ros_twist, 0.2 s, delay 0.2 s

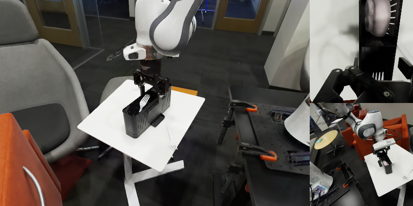R 515 -94 107, -2 1 -100, -91 41 3, 75. Camera 403 480 532, 13 -78 -61, -98 -18 2

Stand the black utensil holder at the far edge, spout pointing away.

twist: {linear: {x: -0.001, y: -0.002, z: -0.001}, angular: {x: 0.02, y: 0.00, z: 0.01}}
gripper: {position: 0.020}
